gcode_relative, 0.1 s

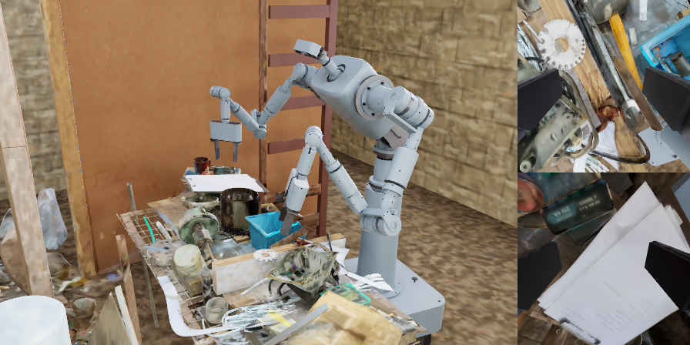R 400 -422 175, 0 0 -100, -71 71 0, 88. L 426 345 183, 26 -11 -96, -35 -94 2, 87. Camera 1001 1677 896, -32 -88 -34, -94 34 0

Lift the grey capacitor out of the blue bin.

T1 G91 G1 X0.0 Y0.0 Z0.0 A0.0 B0.0 C0.0 S87.0
T2 G91 G1 X-6.2 Y-24.7 Z-0.5 A-0.5 B-0.5 C-7.2 S87.5
